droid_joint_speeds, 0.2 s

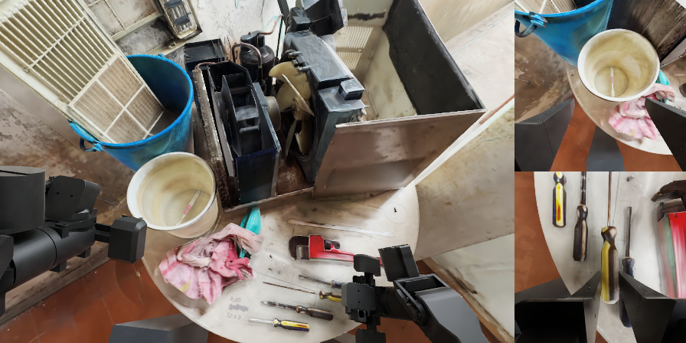R joints 14 74 37 -46 -23 -71, 180 -189 50, 0 41 -91, 100 -6 -2, 16. L joints -3 67 84 -74 2 2, 264 287 294, 55 -5 -84, -9 -100 0, 85. Camera 158 24 728, 45 4 -89, 9 -100 0

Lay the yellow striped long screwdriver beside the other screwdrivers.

[0.10, 0.06, -0.32, 0.42, 0.02, 0.08, 1.00, 0.00, 0.00, 0.00, 0.00, 0.00, 0.00, 0.00]
